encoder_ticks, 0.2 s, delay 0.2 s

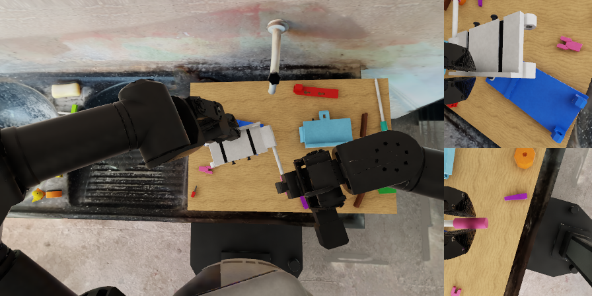R joints 74 -126 -73 -129 3 -33 73, 269 -114 159, -7 10 -99, -29 95 12, 17. L joints 47 154 47 -109 -71 -38 11, 418 19 173, 7 -37 -93, 96 29 -4, 6. Camera 281 -5 890, 12 9 -99, 1 -100 -9
2890,613,1213,583,2085,1672,2884,17,2581,3801,2587,810,1243,1620,2178,6

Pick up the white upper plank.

2886,631,1214,551,2086,1686,2889,0,2581,3801,2587,810,1243,1620,2178,0
